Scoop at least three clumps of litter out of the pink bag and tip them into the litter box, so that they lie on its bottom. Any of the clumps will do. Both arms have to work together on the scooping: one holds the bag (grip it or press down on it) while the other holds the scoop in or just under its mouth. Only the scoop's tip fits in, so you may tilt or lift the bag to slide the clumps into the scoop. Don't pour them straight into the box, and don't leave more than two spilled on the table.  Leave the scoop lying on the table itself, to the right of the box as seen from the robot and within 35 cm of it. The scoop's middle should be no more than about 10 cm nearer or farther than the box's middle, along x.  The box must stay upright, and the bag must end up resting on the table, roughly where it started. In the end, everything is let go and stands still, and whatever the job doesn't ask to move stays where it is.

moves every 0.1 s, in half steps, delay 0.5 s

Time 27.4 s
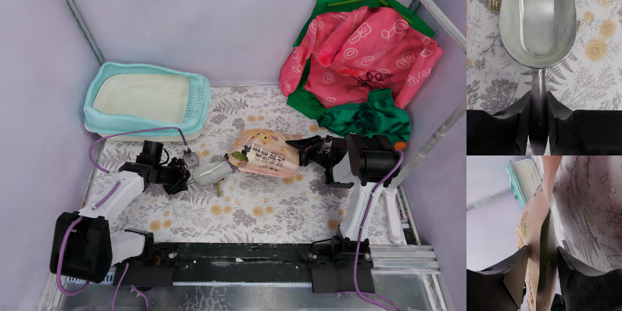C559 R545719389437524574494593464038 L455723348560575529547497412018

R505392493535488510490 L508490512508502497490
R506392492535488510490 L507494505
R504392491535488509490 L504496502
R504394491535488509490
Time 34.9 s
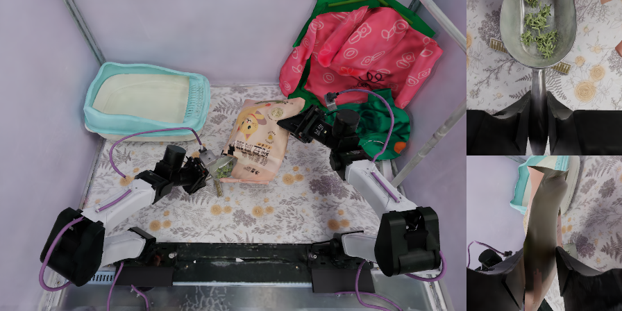C559 R533672378435515575545587522036 L471722351561568541555501416018

hold
hold
hold
hold
hold
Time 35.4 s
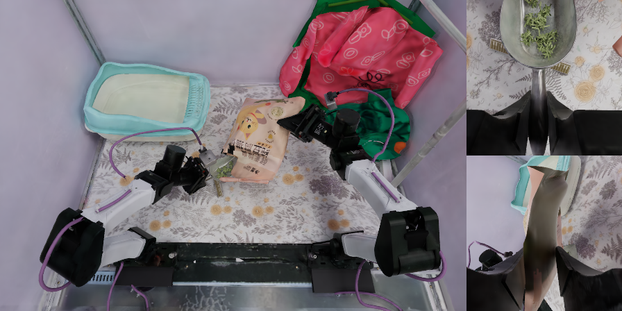C559 R533671378435514575545586523036 L471722351561568541554502416018

hold
hold
hold
hold
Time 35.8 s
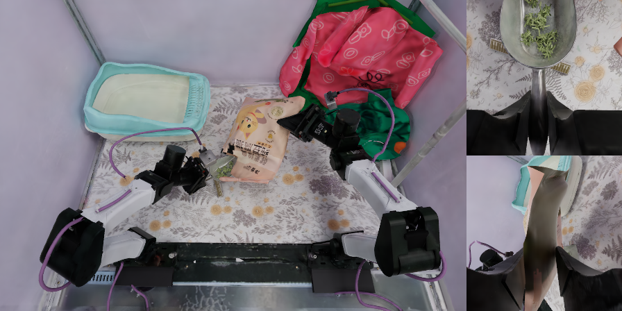C559 R532671378435514574544587523036 L471722351561568541554502416018

R508512506495502507490
R517524511490502513490
R527540518482502523490
R537564525474502530490
R548584529466504534490 L496502474501488498490
R552592526461504536490 L491504449504478495490
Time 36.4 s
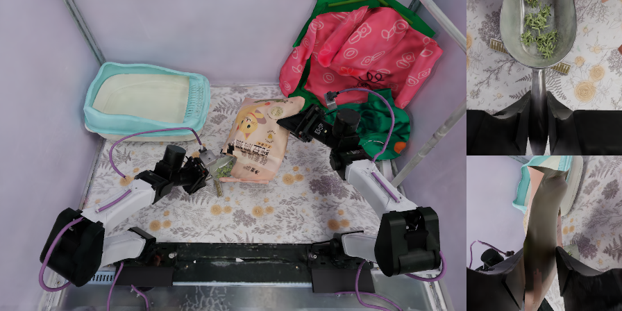C559 R532671378434513574544587523036 L471722351561568541554502416018

R553576524462502534490 L482506421505464493490
R553556523468500534490 L472518408502454494490
R546542515473498528490 L465528429496450498490
R526536505478498521490 L452526465491440501490
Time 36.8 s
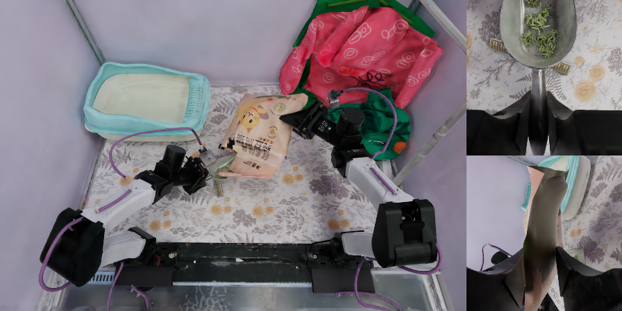C559 R535671382433508574534592521036 L471722351561568541555502416018

R510532496481496514490 L438524493490430504490
R499540493482496512490 L430514531490426509490
R499558493479496513490 L433500556492428509490
R500568496475498513490 L441488568494438508490
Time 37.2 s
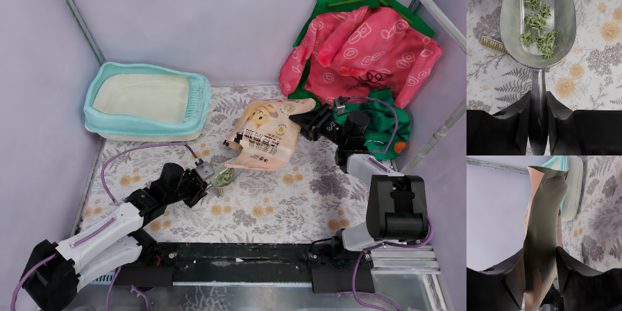C559 R545679388434508575519598506036 L474716337564557552561504421018

R502578496472498514490 L450472581498444506490
R501580492470498514490 L456464583501450503490
R500582489470498514490 L456460588501452503490
R502576486469500511490 L465472568503462503490
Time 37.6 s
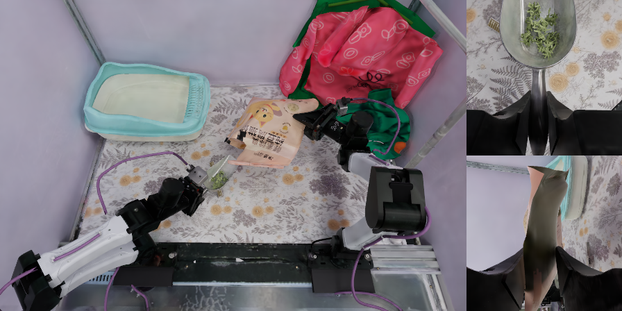C559 R545679388431505573513599506036 L469716337551559563578500438018

R503576484469502511490 L467472568503462503490
R503578484469500511490 L466472570502462505490
R502584486469500513490 L461456588503456503490
R502582486467500510490 L464464574504462502490
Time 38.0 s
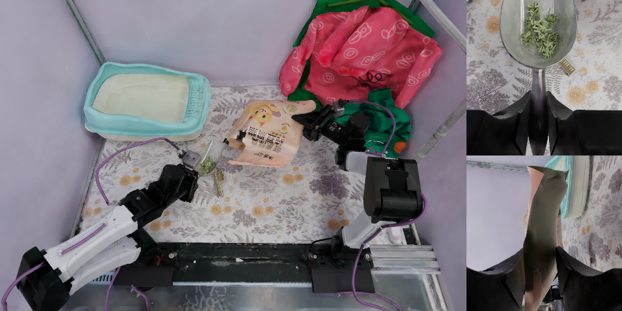C559 R545683390429504571508600503036 L465710349535560572590500457018

R503582484467502512490 L462472569501462503490
R501578483469502513490 L459478567499460502490
R501580483469500513490 L454472583497456503490
R501578483467500512490 L459478565499462502490
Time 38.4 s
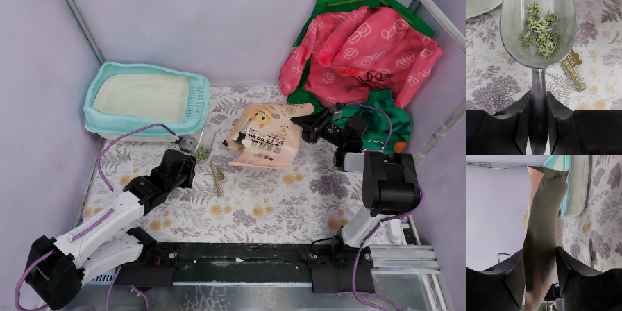C559 R545687390428504569505600500036 L462706360524562575595501469018

R500578480467500512490 L457482565497460501490
R500576480469500513490 L456486564496460500490
R500580480467500512490 L450484581492454499490
R500576480467500510490 L456490564493460501490
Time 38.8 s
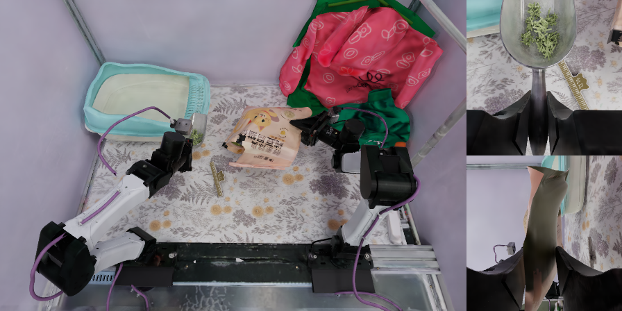C559 R545692391427504569501600496036 L460701371514562577598499483018

R500576480467500510490 L453496560492460499490
R500574480467500510490 L451502560489460495490
R500578480467500512490 L446504571486456492490
R500582480465500511490 L444512581483456489490
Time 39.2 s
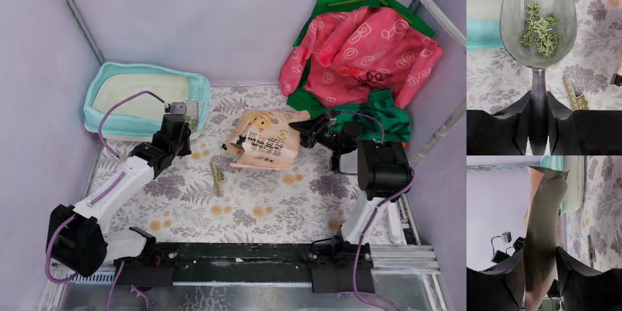C559 R544696391426503567498600492036 L457696383505562578600497497018

R500582480467502512490 L450520577479458483490
R500574480470502509490 L457526560479464483490
R501574481473502508490 L460532559477462477490
R501576481474502506490 L461536557475462472490
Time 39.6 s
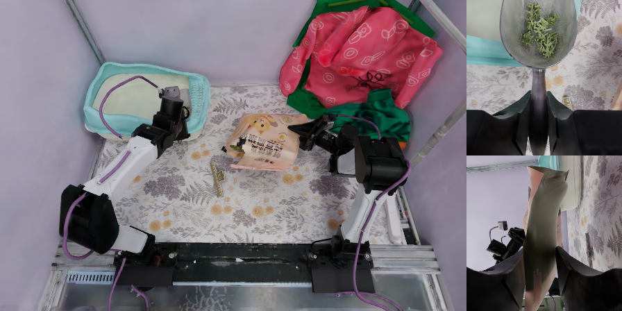C559 R544700391425504566495599488036 L453693394496565576599493512018

R501568481476502505490 L470532540479468478490
R501558483474502504490 L470534535479468474490
R503544484476502505490 L474538526474468469490
R503536484477502503490 L480534533475464461490
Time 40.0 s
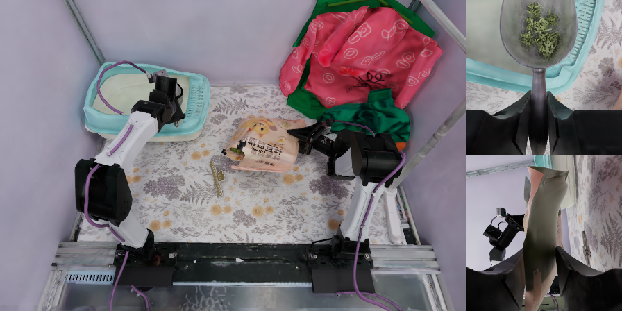C559 R544706391425504566492598484036 L448693408491570571595485528018

R503538484477502503490 L476536536475462457490
R501540483476502505490 L482544516474462454490
R500540485477502503490 L491542507473464452490
R500538485477502503490 L495536502474466450490
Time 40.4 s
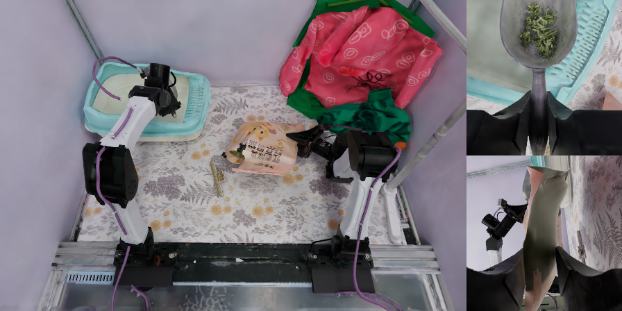C559 R544710390425505566492598483036 L446694416492576565589476540018

R501530487481502503490 L496530505474466448490
R502518494488502502490 L491524507476468449490
R502508501 L488522508474468448490
L483516508475470446490
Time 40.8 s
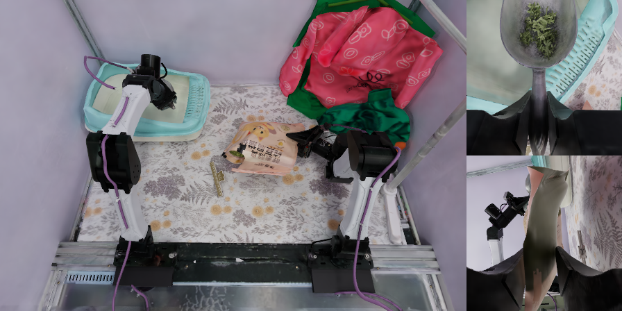C559 R544710390424505565491598482036 L443696424500582558573460556018

R501498503 L481512509475470446490
R501498503 L480508507474472443490
L478504506474472443490
L481502505473476445490
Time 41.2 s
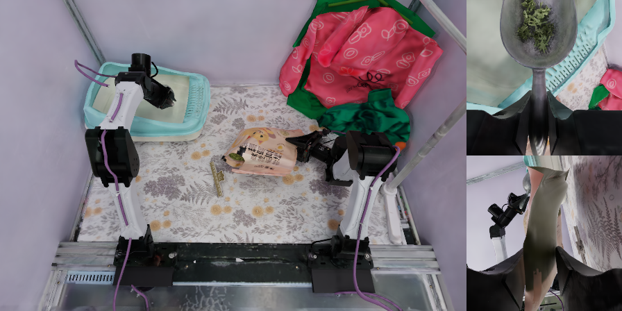C559 R544714388424510565490596473036 L442696428514584553553449567018

L484502502474478450490
L489504500476482455490
L497510492479488467490
L498514488479490472490
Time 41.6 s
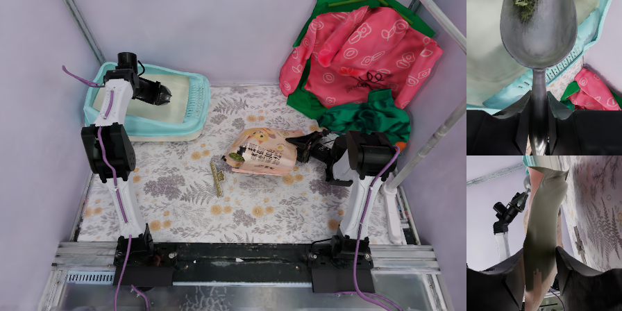C559 R544714388425510565489596473036 L438693432528582551531442576018

L498514490479490472490
L492514494479488472490
L486516496478488469490
L486518496479488472490
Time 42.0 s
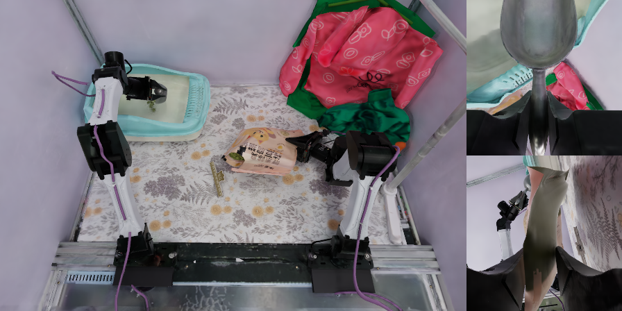C559 R544714388425510565489596473036 L434690435538578550514441580018

L492520492479490478490
L498522488481494483490
L503520488483496489490
L503522488485498489490
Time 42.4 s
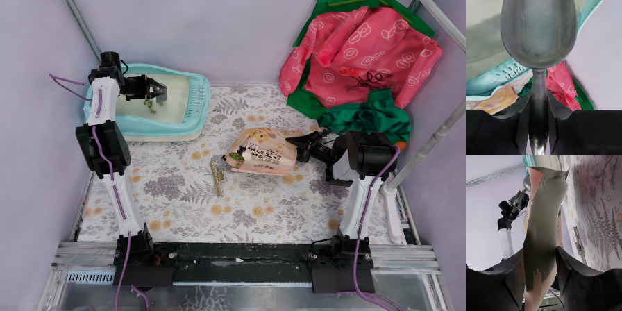C559 R544714388425510565489596473036 L433688436545574550504442582018

L501524487484498491490
L501526487484498491490
L500524489485498494490
L499518491489498495490
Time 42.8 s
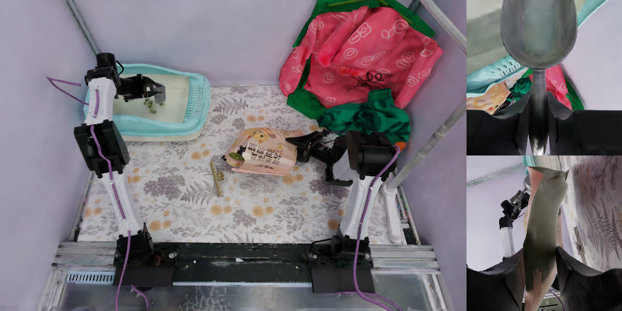C559 R544714388425510565489596473036 L431687437548572550498444583018

L499508493494498498490
hold
L500494500
L500496500
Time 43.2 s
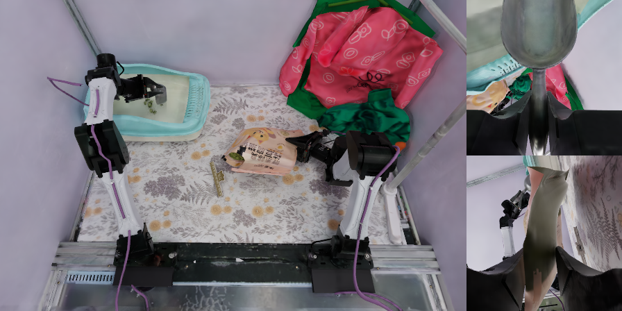C559 R544714388425510565489596473036 L432689436550573547496448585018

L500496500
L500496500
L500496500
L500496500
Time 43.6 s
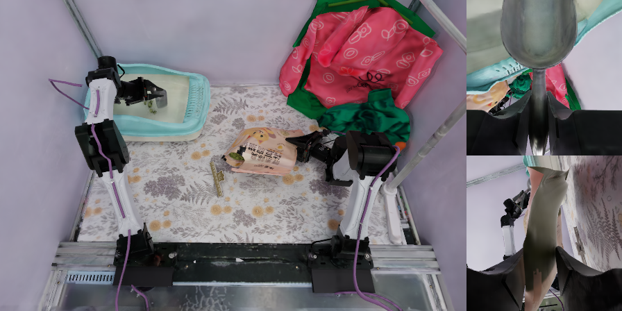C559 R544714388425510565489596474036 L431691436550574545495451587018

hold
L500496500
hold
R503502499499500497540 L502496494504504510490
R504504500498500495540 L506498492507510520490
R507508499497500492540 L511498485510516533490
R510514498494500489513 L511496479514520545490
R512516497493500486508 L518492473515524552490
R514516497492500483505 L524488469515528556490
R515518495490500483500 L523490471516528559490
R517520496490502483500 L517496470514528560490
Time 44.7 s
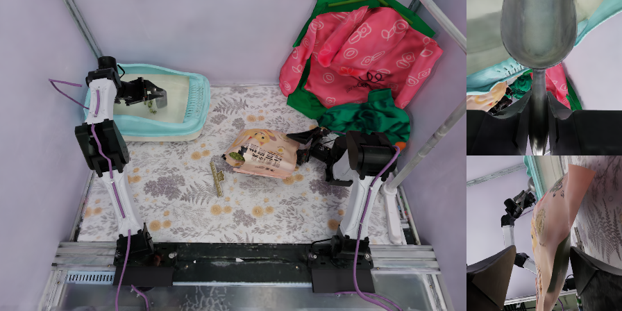C559 R544714388425510565490596474075 L431692436549575545498449586018

R517524496488502482500 L511502470513526562490
R517526496489502480500 L506502474515526563490
R516532498488502477500 L505502474515524563490
R513540499486502477500 L504496480517526563490
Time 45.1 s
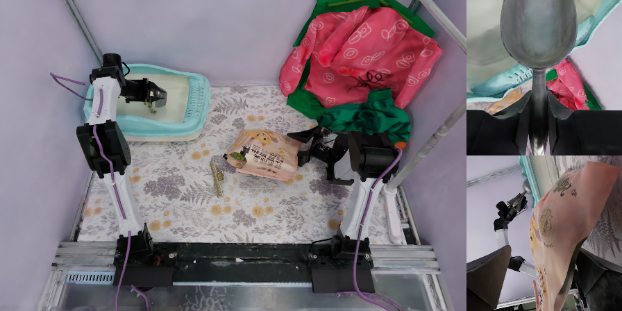C559 R545715388425514565493596472084 L434691433539580546516445582018

R513546501484504476500 L505490489521526563490
R512550498482504475500 L505488493523526564490
R509544495483504480500 L509488495524526562490
R507536494487502486500 L512484498524526562490
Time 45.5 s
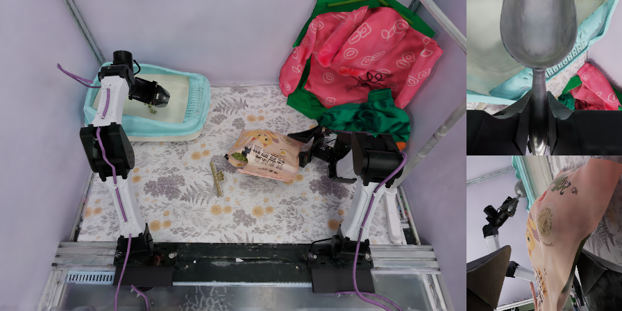C559 R546715388426519564499596471084 L439693426525586545541449575018

R505528493489502489500 L517480507524526562490
R504526495491500490500 L521478513526526561490
R504524495491500492500 L529476519526526561490
R502524494491500492500 L536474522526528561490
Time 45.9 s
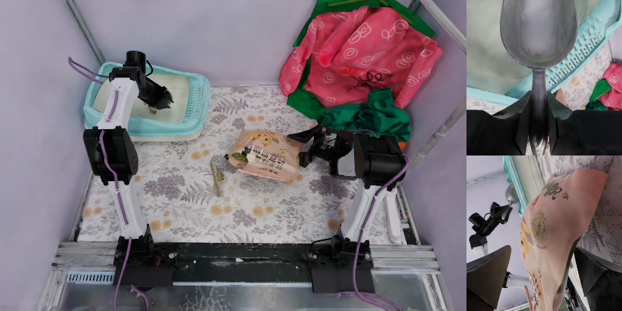C559 R547718388429527565506594468084 L442695422511587547562457565018

R502522494491500492500 L547466533526528557490
R501518492490500493500 L557462544528526553490
R500512494491500496500 L545462547525520543490
R500508494494500500500 L549472558522518540490
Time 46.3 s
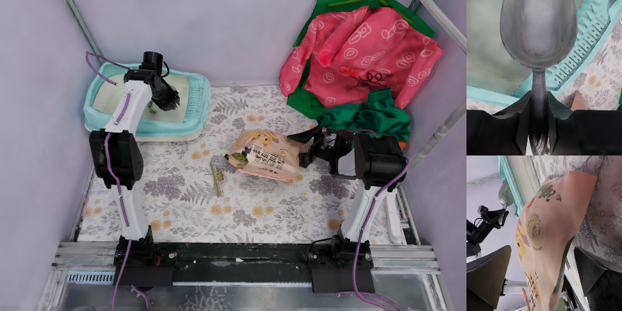C559 R547719388429528565507594467084 L449696420500585553580468551018

R500506496 L552490557519516538490
R499504497 L561498556516516539490
L572508546515516537490
L578512537514516534490
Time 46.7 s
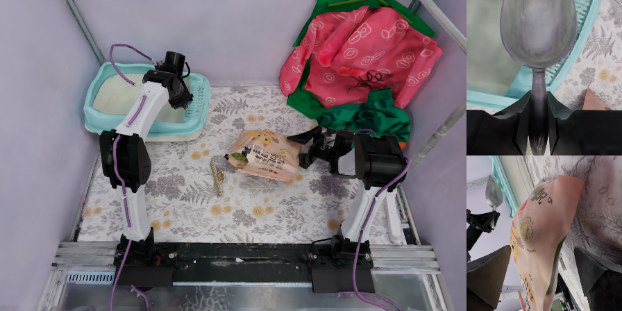C559 R547721388431532564511593465084 L459692422495578562592480533018

L575516534515514532490
L568528529514510528490
L566538524513506525490
L564546518515504521490
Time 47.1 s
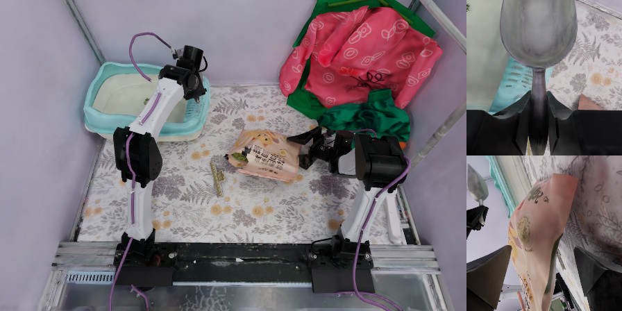C559 R547721388431533564511593464084 L470691429494573568597488521018

L562552522517502516490
L560558523521502513490
L553568523519500512490
L536586522516498513490
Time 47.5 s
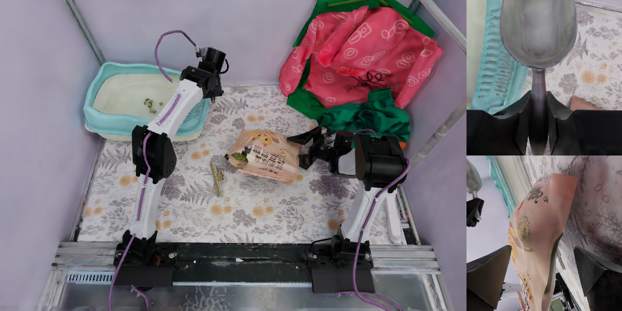C559 R547721388431533564511593464084 L482696430495571570599496510018

L523594523515496511490
L513598521515494511490
L503594523515492511490
R499504497 L502580525516492509490
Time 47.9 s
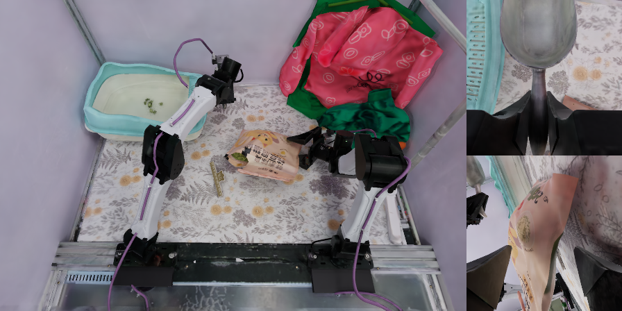C559 R547721388431533564511593464084 L491703430497569572600498505018

R499504497 L503566523517494507490
R499504497 L502554520517494507490
R499504497 L501536518514494508490
R501504498 L501532518514494508490
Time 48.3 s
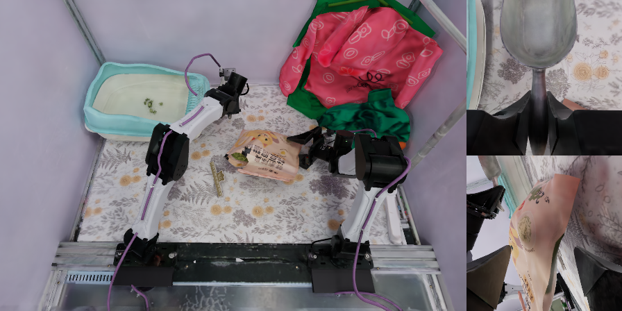C559 R547721388431533564511593464084 L495719429498569572600500504018

R499504497 L500532515511494509490
L497536512511494509490
L496540509509494510490
L494540508508492512490
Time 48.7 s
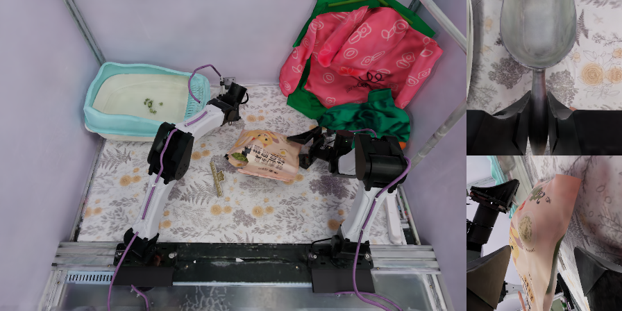C559 R547721388431533564511593464084 L495727430498568573600499504018

L496538509508492512490
L496536509509494510490
L496528509509494510490
L495522507509494510490
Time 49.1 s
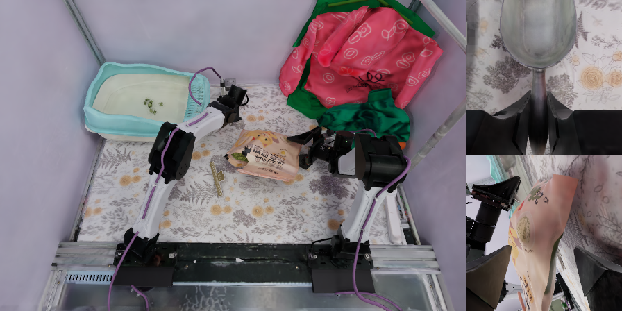C559 R547721388431533564511593464084 L495730431499567574600498504018

L496518509509494510490
L495518507509492510490
L495518507508492512490
L493520506508492512490
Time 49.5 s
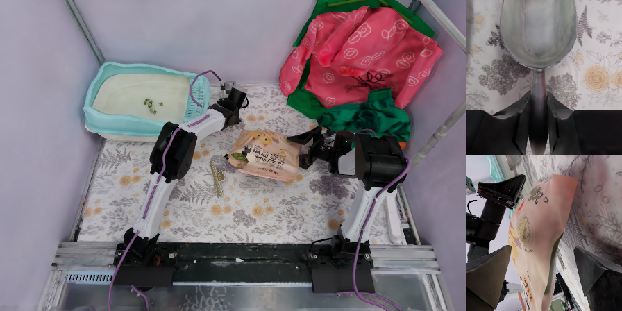C559 R547721388431533564511593464084 L495733431499567574600498504018

L494518504506494511490
L495510502505496509490
L494498504504496506490
L494494504503496503490
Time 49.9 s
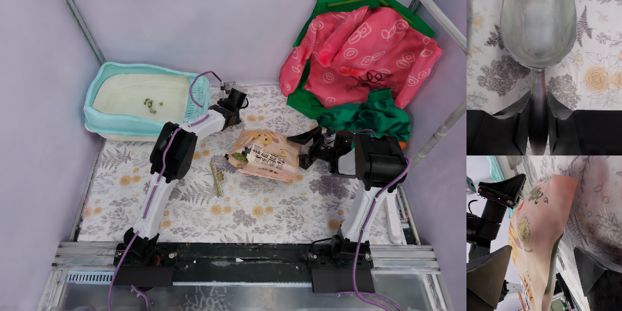C559 R547721388431533564511593464084 L496733432498566575600498504018

L494496504
L497496503
hold
L502498501501502498525
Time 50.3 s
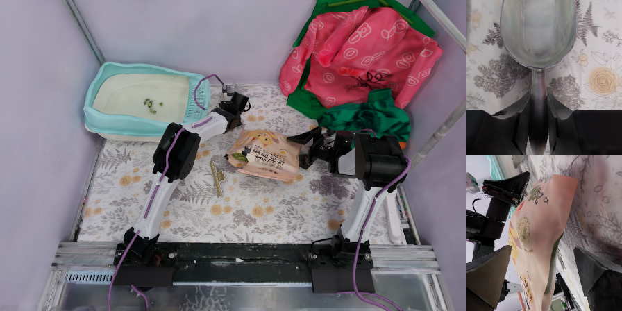C559 R547721388431533564511593464084 L495736432495565576600502506018

L502498501501502498525
L502498501500502500523
L499502497
L498504495
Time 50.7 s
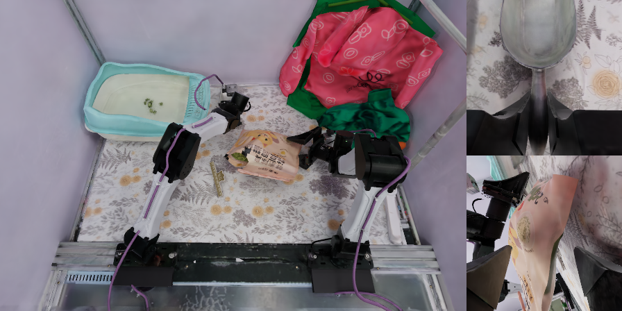C559 R547721388431533564511593464084 L494736432493564577600503507018

L498504495
L498504495
R507500490498498499500 L499486487
R513500479498496499500 L501470481
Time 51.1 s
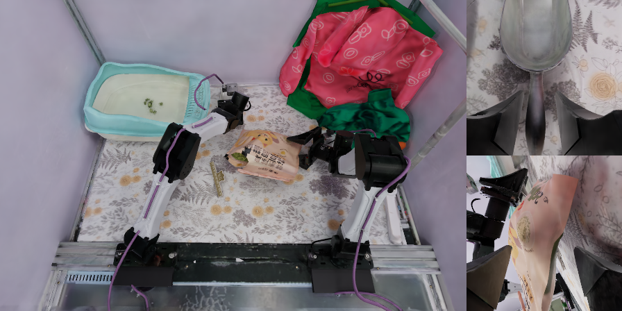C559 R547721388431533564511593464084 L495735433493563578600502507042

R524500469 L504454476
R537496464 L507434473
R546496459 L510414472
R547496457496500498500 L512400471504500495500
R542492457494500500500 L510402472504498495500
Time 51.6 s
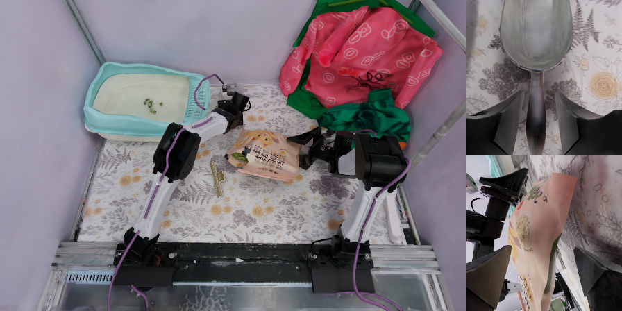C559 R547721387430533563511592463084 L495736433493563577600503507042

R536486461494500500500 L505416472504498495500
R527484466 L504434476
R526466474501500498500 L504432476
R527446483508500497500 L503428473
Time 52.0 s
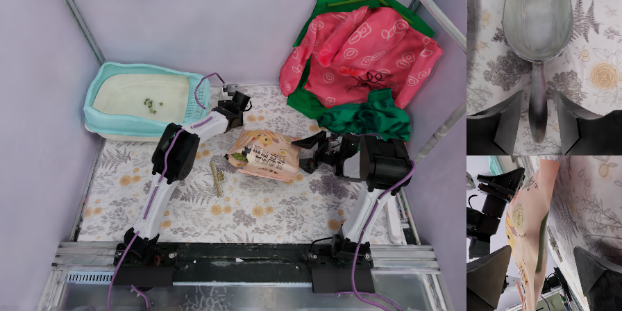C559 R553721382429533563510593463083 L495730429493565576600505505042

R522450490510498496500 L503436477
R514462493510498496500 L504444484504496495500
R504480495505496498500 L504454491504496495500
R502488496 L502460494504496495500
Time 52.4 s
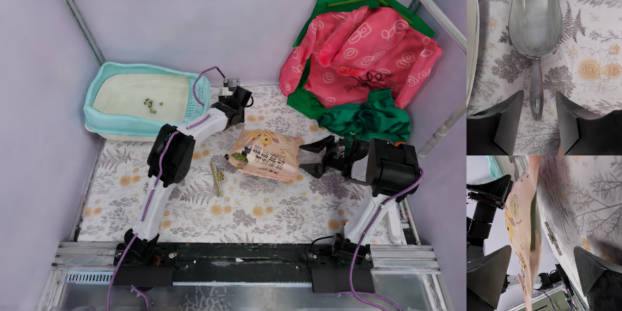C559 R558721378430535563509591459083 L496723427494565576600505505042

R503486499 L503460497505496493500
R504484502505498498500 L507458499507496494500
R505484504505498498500 L506458500507496494500
R505484504508500497500 L507460503507498494500
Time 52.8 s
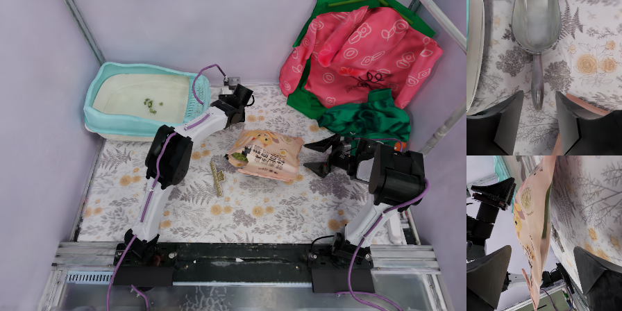C559 R560716376431534564509592462083 L496720424493566575600506505042

R504486506505500498500 L504474502506500496500
R503490508 L500494500
R502494505 L498510499
R502498505 L498520499
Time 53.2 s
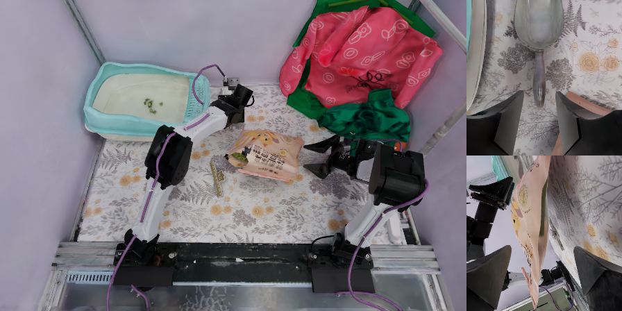C559 R560716375430534563509591461083 L496718424492566575600505506042

L498522499
L498522499
L498520499
L498518499
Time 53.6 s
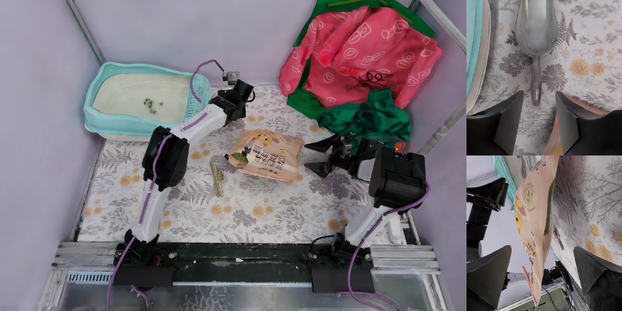C559 R560714376430533563510592463083 L497712424494563578600502506042

L500514500
L500514500
L498512499
L498512499
